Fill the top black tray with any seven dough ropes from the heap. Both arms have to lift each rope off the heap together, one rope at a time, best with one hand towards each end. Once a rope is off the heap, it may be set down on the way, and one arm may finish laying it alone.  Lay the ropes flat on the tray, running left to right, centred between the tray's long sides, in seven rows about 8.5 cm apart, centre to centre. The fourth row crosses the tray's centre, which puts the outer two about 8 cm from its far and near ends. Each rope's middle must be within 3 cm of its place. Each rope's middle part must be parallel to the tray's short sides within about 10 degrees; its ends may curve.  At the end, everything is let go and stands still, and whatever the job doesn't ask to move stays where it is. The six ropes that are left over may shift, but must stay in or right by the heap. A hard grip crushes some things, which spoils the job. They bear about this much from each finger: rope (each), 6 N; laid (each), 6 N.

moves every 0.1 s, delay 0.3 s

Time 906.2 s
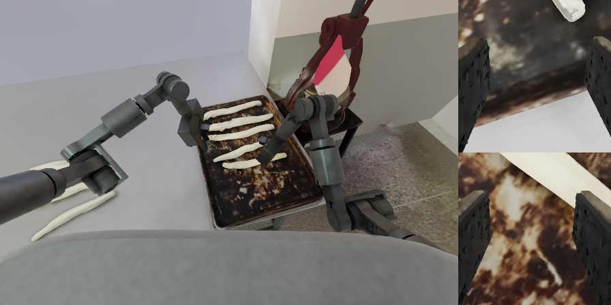C554 R533670365481597518559496581037e577636293 L473669383527596502494504400042e403607323 E500554

B500519519
B500519519
B500519519
B500519519
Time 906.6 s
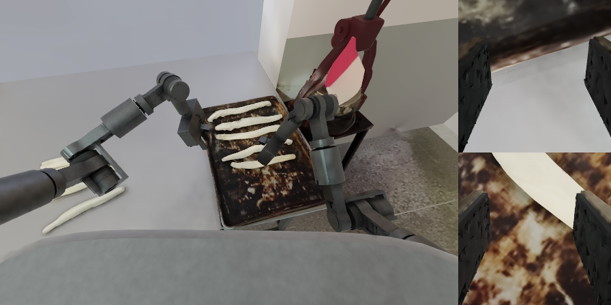C554 R533670365481597518559496581037e577636293 L473669383527596502494504400042e403607323 E500554

B501519519
B501519519
B501519519
B501519520
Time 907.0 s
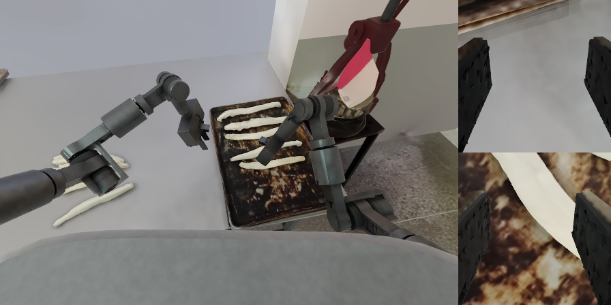C554 R533670365481597518559496581037e577636293 L473669383527596502494504400042e403607323 E500554

B500519520
B500519519
B500519519
B501519519
